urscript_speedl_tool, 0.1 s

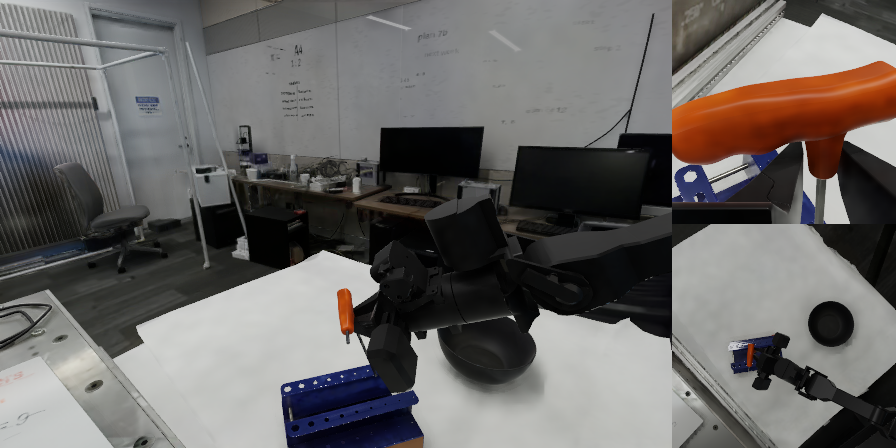R 15 264 374, -82 44 36, 31 -19 93, 11. Camera 475, -1 32 95, 100 3 0

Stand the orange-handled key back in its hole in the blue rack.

speedl(in_tool([0.022, -0.038, 0.021, 0.05, 0.15, 0.16]), a=5)
rq_move(255)
